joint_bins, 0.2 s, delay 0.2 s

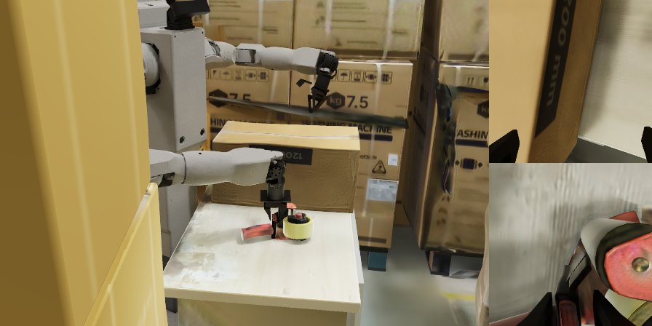R joints -50 -34 74 93 18 -22 77, 512 -24 62, -10 18 -98, 85 53 1, 30. L joints -56 75 56 -104 26 -54 99, 369 527 306, -9 -45 -89, -55 77 -34, 89. Camera 1347 -1464 865, -52 78 -34, 83 56 0

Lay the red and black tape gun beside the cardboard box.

127 129 128 127 128 128 129 95 128 128 128 128 128 128 128 255
